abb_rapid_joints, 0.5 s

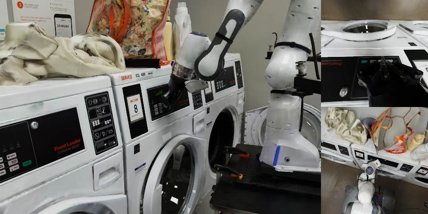R joints -12 -13 8 -164 -10 177 16, 460 -26 -156, 41 -8 -91, 19 98 0, 0. Camera 25 1133 146, 36 -91 -23, -93 -37 0
MoveAbsJ [-11.8,-12.7,7.9,-163.9,-10.1,177.2,16.4], vmax, fine, tool0;
g_MoveTo 0.0;

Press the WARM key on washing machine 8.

MoveAbsJ [-12.3,-10.5,8.2,-161.8,-10.5,177.0,16.6], vmax, fine, tool0;
g_MoveTo 0.4;
